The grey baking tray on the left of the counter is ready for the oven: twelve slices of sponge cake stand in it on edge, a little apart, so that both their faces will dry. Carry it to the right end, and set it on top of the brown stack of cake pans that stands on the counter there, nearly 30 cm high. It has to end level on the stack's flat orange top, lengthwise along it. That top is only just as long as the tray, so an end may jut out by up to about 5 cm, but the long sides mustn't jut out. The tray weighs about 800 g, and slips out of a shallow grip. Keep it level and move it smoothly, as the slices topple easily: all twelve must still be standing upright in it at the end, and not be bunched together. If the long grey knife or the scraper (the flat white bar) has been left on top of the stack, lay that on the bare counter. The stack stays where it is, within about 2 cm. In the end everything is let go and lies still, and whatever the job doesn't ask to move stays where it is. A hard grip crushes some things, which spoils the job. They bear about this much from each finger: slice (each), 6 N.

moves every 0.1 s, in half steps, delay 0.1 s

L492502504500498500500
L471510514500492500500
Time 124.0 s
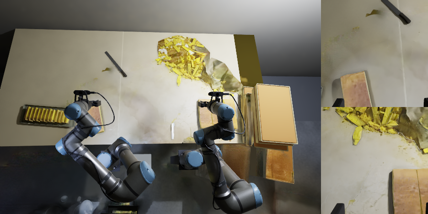C572 R591787348499587549600501502088 L401787346497588548600502502088

L438522528502482498500
L402536538502474496500
L371548546502466494500
L345562546504458494500
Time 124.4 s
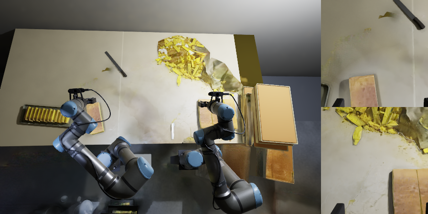C572 R591787348499587549600501502088 L385792352492587548599500516088

L322578541504450494500
L305594530506446494500
L295606515506442494500
L289618497508440494500
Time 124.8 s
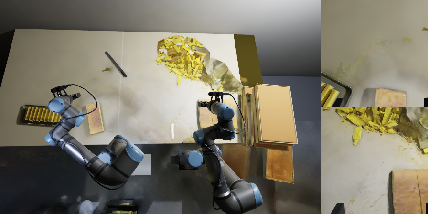C572 R591787348499587549600501502088 L351808359480586547588495547088

L292628477510438493500
L299636458512438493500
L312640438512436493500
L329640422512438493500
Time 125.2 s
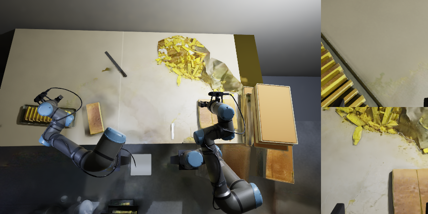C572 R591787348499587549600501502088 L314831352465584541563488577088

L350636411512440493500
L372630406512444495500
L392620405512448497500
L414608409512454499500
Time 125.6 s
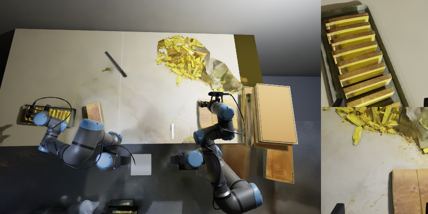C572 R591787348499587549600501502088 L289855336454583533531480593088

L433592416510460499500
L452574429508466498500
L467554446506476498500
L482534467504486500500
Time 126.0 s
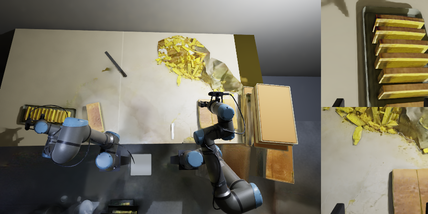C572 R591787348499587549600501502088 L279869322448581527510475596088

L493516484502494500500
L500506496
hold
hold
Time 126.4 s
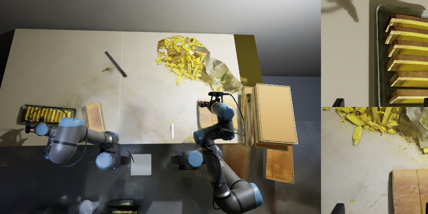C572 R591787348499587549600501502088 L278871321448581526508474596088

hold
L500502500499502490460
L502506500499506478460
L500508502498508466460
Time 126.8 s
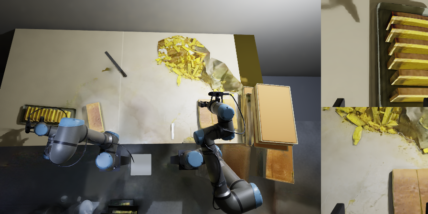C572 R591787348499587549600501502088 L279872321453584526507474596072

L500508502498510462460
L500508502498510460460
L502510500498510460471
L502514502498510460486
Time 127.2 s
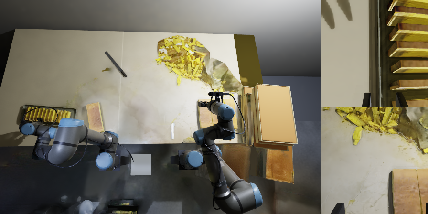C572 R591787348499587549600501502088 L279874321477594527506474596017

L500514502498510460500
L500518504498508470500
L500520504499506478500
L502522504499504486500
